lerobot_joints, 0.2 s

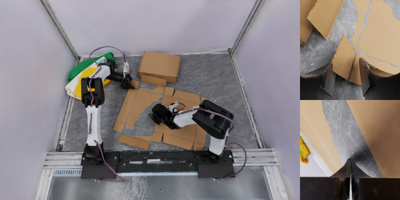R joints 54 105 42 14 17 105, 257 25 14, 60 34 -73, -60 -41 -68, 0. L joints -3 146 116 -57 65 78, 474 143 27, -3 -91 -42, -99 -4 15, 39. Camera -163 -2 982, 48 3 -88, -1 -100 -4
{"right_j1.pos": 54.2, "right_j2.pos": 105.3, "right_j3.pos": 41.5, "right_j4.pos": 14.3, "right_j5.pos": 17.1, "right_j6.pos": 104.6, "right_grip.pos": 0, "left_j1.pos": -2.8, "left_j2.pos": 146.1, "left_j3.pos": 115.6, "left_j4.pos": -57.1, "left_j5.pos": 64.8, "left_j6.pos": 78.2, "left_grip.pos": 45}

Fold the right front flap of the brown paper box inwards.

{"right_j1.pos": 54.2, "right_j2.pos": 105.6, "right_j3.pos": 42.0, "right_j4.pos": 12.6, "right_j5.pos": 17.5, "right_j6.pos": 104.3, "right_grip.pos": 0, "left_j1.pos": -1.3, "left_j2.pos": 147.3, "left_j3.pos": 118.6, "left_j4.pos": -69.7, "left_j5.pos": 68.6, "left_j6.pos": 97.0, "left_grip.pos": 45}
